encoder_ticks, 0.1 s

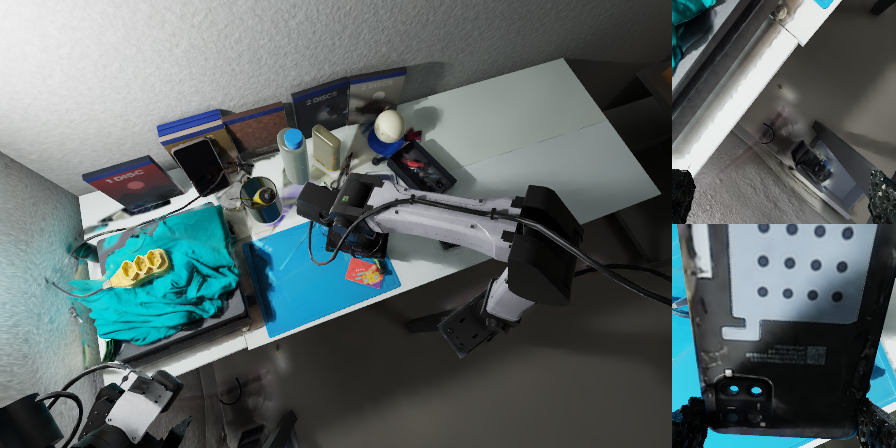R joints 32 106 78 -67 3 76, 273 -149 74, -4 -8 -100, -70 -71 8, 74. L joints 5 71 69 -81 19 68, 212 275 189, 14 -31 -94, -91 -42 0, 85. Camera 147 -1 768, 27 -19 -94, -56 -83 1
2410,3250,2939,1287,2077,2913,74,2102,2852,2833,1128,2262,2822,85

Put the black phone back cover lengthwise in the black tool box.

2343,3168,2894,1307,2073,2757,69,2102,2852,2833,1128,2262,2822,85
